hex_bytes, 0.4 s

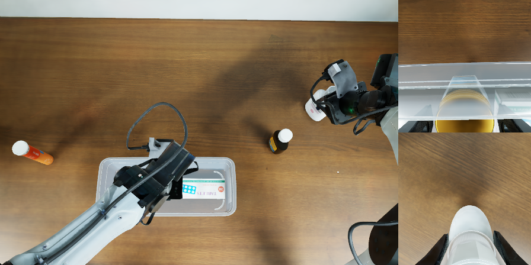R 323 702 299, -23 87 43, 89 0 46, 35. L -87 742 104, 0 97 24, 100 1 -1, 54. Camera 790, 0 96 29, 100 0 0

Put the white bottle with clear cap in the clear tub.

800800800800800800C3D8008008008008008007DF
